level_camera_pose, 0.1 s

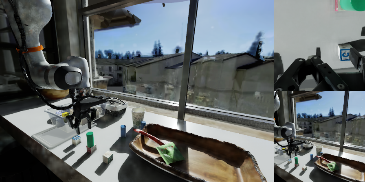R -254 324 534, 1 100 1, -59 1 -81, 56. Camera 389, 1 22 98, 100 -2 0
R436581384501600501441501419056

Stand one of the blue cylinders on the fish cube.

R447577385500600500432500427056
